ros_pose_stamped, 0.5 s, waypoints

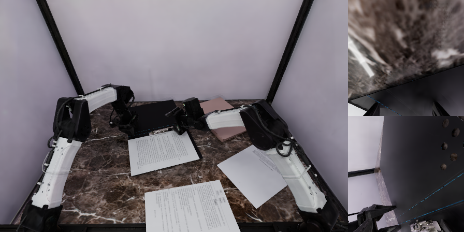R 499 33 52, 55 67 -50, -30 -40 -87, 77. L 473 223 16, -2 -26 -97, 98 -17 2, 59. Camera -185 2 657, 77 1 -64, 0 -100 -2
right_pose: {position: {x: 0.4986, y: 0.0330, z: 0.0523}, orientation: {x: -0.817, y: 0.286, z: -0.173, w: 0.469}}
right_gripper: {position: 0.0773}
left_pose: {position: {x: 0.4730, y: 0.2235, z: 0.0163}, orientation: {x: 0.760, y: 0.636, z: -0.092, w: 0.093}}
left_gripper: {position: 0.0586}

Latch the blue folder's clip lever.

right_pose: {position: {x: 0.4985, y: 0.0473, z: 0.0676}, orientation: {x: -0.806, y: 0.279, z: -0.169, w: 0.495}}
right_gripper: {position: 0.0780}
left_pose: {position: {x: 0.4547, y: 0.2271, z: -0.0072}, orientation: {x: 0.757, y: 0.641, z: -0.116, w: 0.050}}
